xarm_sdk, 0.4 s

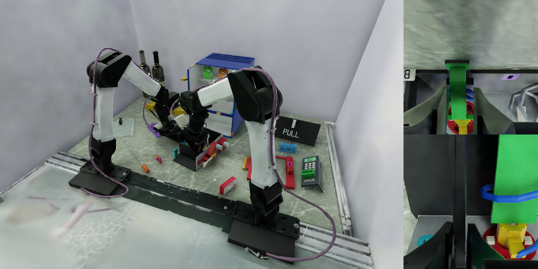R 191 -4 59, 7 25 -97, 97 -25 1, 8. L 263 97 28, -9 -41 -91, 97 -25 1, 18. Camera -447 -266 627, 77 29 -58, 35 -94 0
right.set_servo_cartesian([191.2, -4.5, 58.9, 179.7, -15.1, 75.7])
right.set_gripper_position(79)
left.set_servo_cartesian([263.0, 97.5, 28.1, 179.2, 24.5, 75.4])
left.set_gripper_position(172)

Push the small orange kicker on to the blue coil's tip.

right.set_servo_cartesian([191.6, -3.0, 56.0, 179.6, -15.1, 77.2])
right.set_gripper_position(0)
left.set_servo_cartesian([274.5, 120.8, 66.1, 177.5, 22.7, 70.1])
left.set_gripper_position(167)
